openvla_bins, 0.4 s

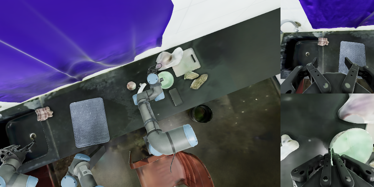R 149 -94 1405, 21 3 98, 91 -38 -18, 4. L -711 316 1005, -17 -34 92, 94 -34 5, 87. Camera 1444, 0 -11 -99

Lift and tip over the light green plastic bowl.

122 128 103 128 128 128 0 128 128 128 128 128 128 253
